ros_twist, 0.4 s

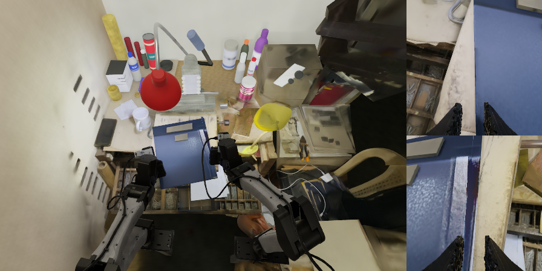R 363 -12 38, 70 38 -61, 31 -93 -21, 20. L 279 237 25, 76 11 -64, 29 -94 19, 21. Camera -92 11 854, 54 3 -84, 9 -100 2

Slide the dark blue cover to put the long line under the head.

right_twist: {linear: {x: 0.007, y: 0.018, z: -0.014}, angular: {x: 0.02, y: -0.02, z: 0.01}}
right_gripper: {position: 0.020}
left_twist: {linear: {x: -0.001, y: -0.001, z: -0.013}, angular: {x: -0.01, y: -0.04, z: 0.04}}
left_gripper: {position: 0.020}
